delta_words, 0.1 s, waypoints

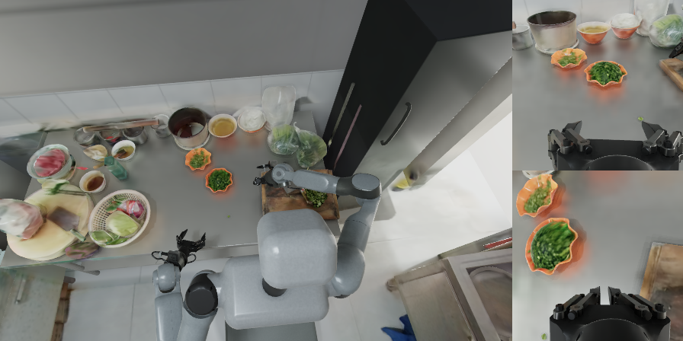R -39 1313 647, -45 85 27, 87 36 32, 14. L -314 1239 358, 16 57 80, 98 -1 -19, 89. Camera 1430, -2 87 48, 100 2 0

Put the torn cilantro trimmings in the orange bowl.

R right 34 down 2 near 10 tipnear 3 cw 6 tipright 4 close 1
